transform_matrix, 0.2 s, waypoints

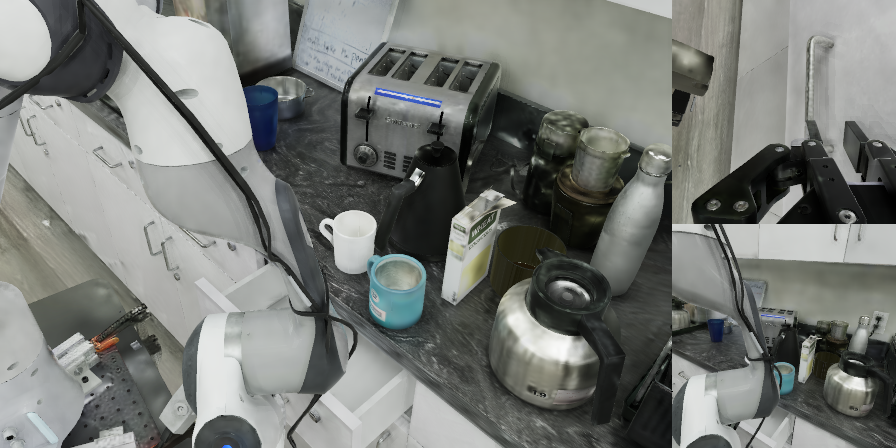R 308 -136 105, 38 56 -74, 82 17 55, 24. Camera 88 -651 925, 43 63 -65, 83 -56 0
matrix: -0.425 0.822 0.379 0.308 0.815 0.165 0.555 -0.136 0.394 0.545 -0.740 0.105; gripper: 0.024

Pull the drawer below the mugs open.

matrix: -0.361 0.879 0.313 0.297 0.824 0.142 0.549 -0.151 0.438 0.456 -0.775 0.155; gripper: 0.055
